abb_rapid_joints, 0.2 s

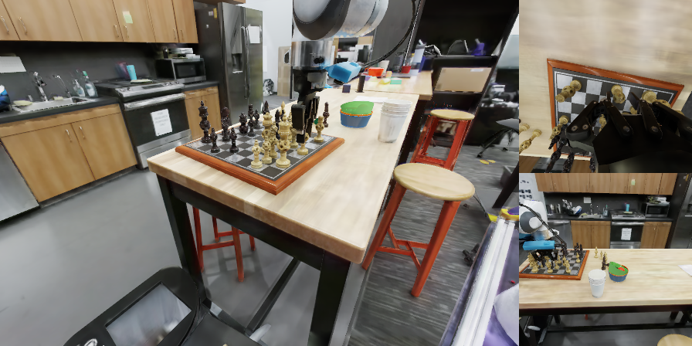R joints 23 -3 -27 -137 -2 136 -22, 491 -38 70, -1 0 -100, -31 95 0, 48. Camera 156 423 273, 65 -58 -49, -68 -74 -2
MoveAbsJ [22.9,-2.5,-27.4,-136.6,-1.7,135.9,-21.9], vmax, fine, tool0;
g_MoveTo 47.5;

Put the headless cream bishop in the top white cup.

MoveAbsJ [22.9,-2.1,-27.6,-136.6,-0.9,136.5,-22.8], vmax, fine, tool0;
